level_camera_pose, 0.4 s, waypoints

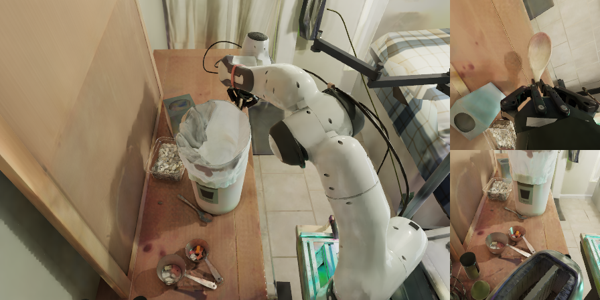R 61 851 1012, -14 98 13, 91 18 -38, 15. Camera 941, 0 74 67, 100 0 0
R515713503486598513591518462015

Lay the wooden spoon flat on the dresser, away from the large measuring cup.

R507722512477597508592525469000
